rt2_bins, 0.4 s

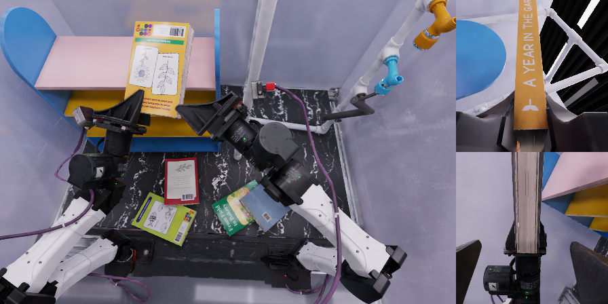R 267 39 485, 66 74 16, 44 -20 -87, 95. L 307 160 482, 85 -17 49, -45 22 86, 22. Camera -28 -41 903, 44 0 -90, 4 -100 2

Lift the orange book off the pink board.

0 128 128 129 128 128 128 8 128 128 128 128 128 128 255
